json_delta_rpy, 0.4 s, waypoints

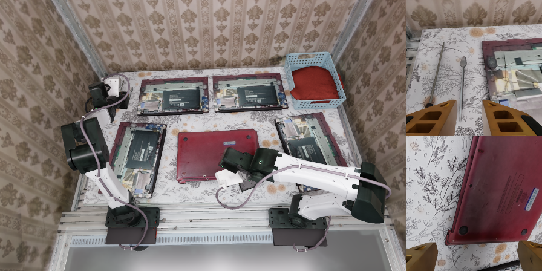R 136 -101 136, 35 11 -93, 87 32 36, 64. L 503 399 124, 84 -4 -55, -5 -100 1, 21. Camera -181 -14 976, 49 5 -87, 1 -100 -5

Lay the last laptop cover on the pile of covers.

{"done": true}
